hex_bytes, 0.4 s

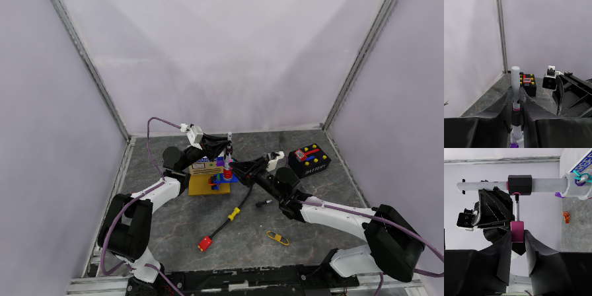R 35 609 443, -70 -3 71, -4 100 0, 19. L 7 548 513, 85 -35 39, 42 2 -91, 12. Camera 893, -1 76 66, 100 2 0

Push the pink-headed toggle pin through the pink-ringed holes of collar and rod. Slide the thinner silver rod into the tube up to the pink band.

81E800831801814801FFF8058068047F9800805FFF
